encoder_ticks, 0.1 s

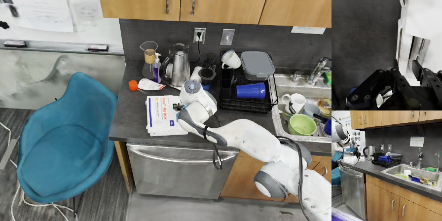R joints 36 62 -17 -46 3 125 38, 788 367 73, 35 -5 -93, 16 99 0, 32. Camera -56 654 1208, 60 -13 -79, -21 -98 0
2455,2752,1852,1521,2079,3472,2481,32

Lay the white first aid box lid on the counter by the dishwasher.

2446,2759,1864,1512,2088,3507,2455,32
